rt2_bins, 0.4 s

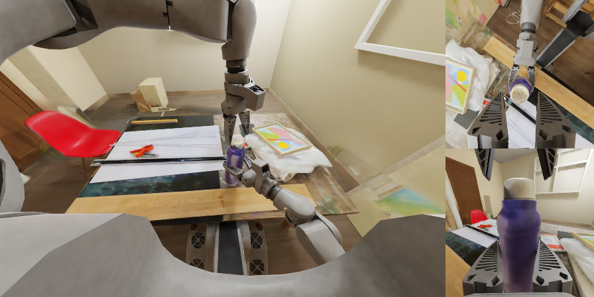R 296 -28 211, 81 53 -26, 55 -84 0, 103. L 291 -33 368, -6 -9 -99, -65 76 -3, 90. Base. Head 0 45. Camera -113 26 708, 70 0 -71, 1 -100 0

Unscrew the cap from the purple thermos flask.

0 128 128 128 128 128 128 122 129 127 124 133 122 76 63 128 128 128 128 128
